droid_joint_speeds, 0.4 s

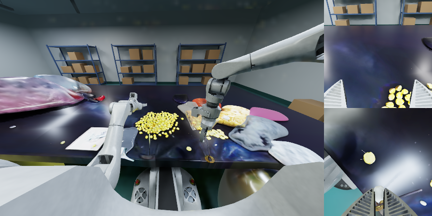R joints 44 -47 -137 -111 114 -67 -5, 163 -231 118, -1 0 -100, 74 -67 0, 15. L joints 63 1 0 -108 0 62 -1, 521 230 189, 92 -1 -40, -1 -100 -1, 119. Base. Camera -244 24 566, 88 -1 -48, -1 -100 -1

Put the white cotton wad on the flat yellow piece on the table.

[-0.12, 0.32, -0.10, 0.09, 0.33, 0.30, -0.23, 0.89, 0.00, 0.00, 0.00, 0.00, 0.00, 0.00, 0.00, 0.01, 0.000, 0.000, 0.000]
